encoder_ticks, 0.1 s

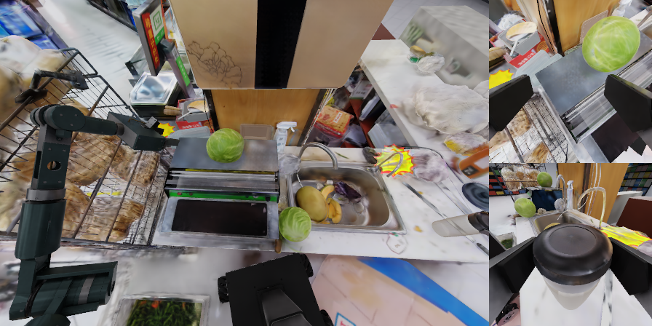R joints -138 41 147 -46 133 109 -115, 235 -767 177, 70 64 -31, 67 -74 -1, 69. L joints -142 -80 113 -74 -45 85 25, 760 284 360, 39 -48 -79, -78 -63 0, 79. Torso joints 213. Base. Camera 325 89 806, 50 -10 -86, -23 -97 -3
482,2515,3720,1530,3562,3286,735,69,436,1138,3337,1208,1531,3012,2336,79,213,0,0,2048

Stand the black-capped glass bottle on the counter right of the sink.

497,2510,3698,1560,3559,3289,712,28,436,1138,3337,1208,1531,3012,2336,80,213,0,0,2048
